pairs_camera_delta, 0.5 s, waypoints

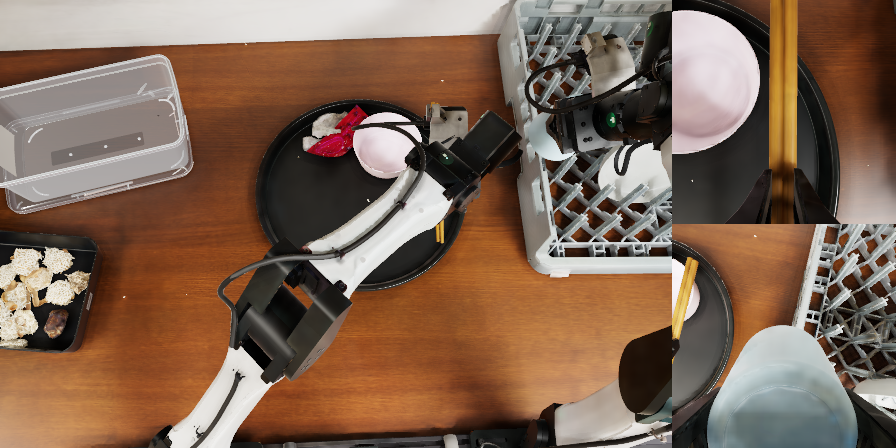R 324 -139 757, -12 -12 99, 97 -21 10, 64. L 162 -86 885, 7 -20 98, 100 0 -7, 13. Camera 893, 0 -37 -93

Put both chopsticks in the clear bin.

R: rotation rx=-0.1 ry=+0.0 rz=+0.0 grip=-5 | L: position x=-166 y=-47 z=-44 rotation rx=+4.2 ry=-3.2 rz=-34.3 grip=-5
